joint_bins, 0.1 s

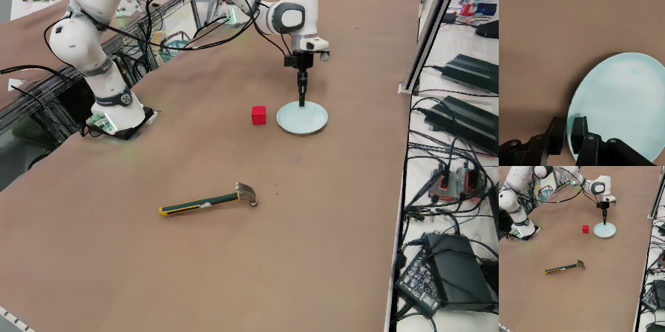R joints 33 49 -1 -85 -23 126 29, 619 311 22, 12 -32 -94, 30 -89 34, 8. Camera 851 -533 646, -34 57 -75, 91 41 -11

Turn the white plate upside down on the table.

127 122 129 127 129 124 126 0
